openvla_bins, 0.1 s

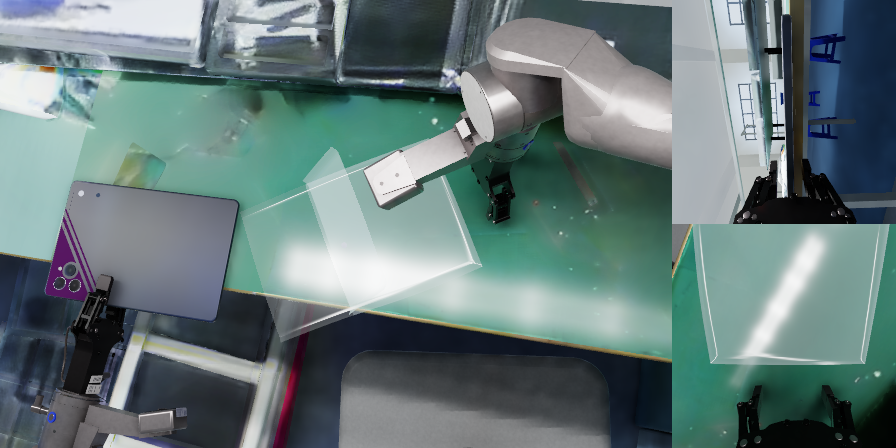R 176 -49 853, 8 27 96, -33 -90 28, 70. L -292 82 920, 24 -95 18, 19 23 96, 29. Camera 850, -18 -23 -96

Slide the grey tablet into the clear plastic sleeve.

128 128 128 128 128 128 255 125 127 129 128 128 129 0
